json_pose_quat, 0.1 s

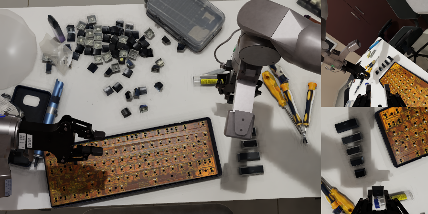R 394 -176 60, -11 3 -99, 24 97 0, 21. L 283 95 170, -13 -98 -15, -68 19 -71, 26. Camera 100 -12 1084, 26 -1 -97, -4 -100 0
{"right": {"position": [0.394, -0.176, 0.060], "rotation": [0.054, -0.123, -0.991, -0.006], "gripper": 0.021}, "left": {"position": [0.283, 0.095, 0.170], "rotation": [0.283, 0.239, -0.719, 0.588], "gripper": 0.026}}

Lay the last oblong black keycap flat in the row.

{"right": {"position": [0.391, -0.203, 0.049], "rotation": [0.054, -0.030, -0.998, -0.001], "gripper": 0.011}, "left": {"position": [0.283, 0.095, 0.171]}}
